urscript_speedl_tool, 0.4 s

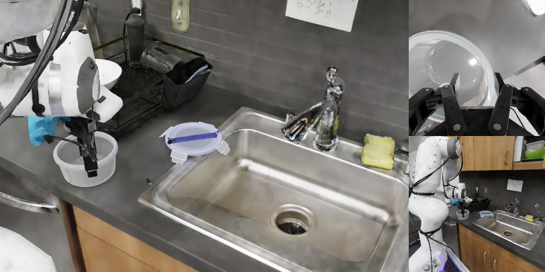R -258 638 819, -4 99 10, 31 11 -94, 55. Camera 818, 0 56 83, 100 0 0

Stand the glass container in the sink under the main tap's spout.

speedl(in_tool([0.000, -0.001, 0.002, 0.00, 0.00, 0.00]), a=5)
rq_move(210)
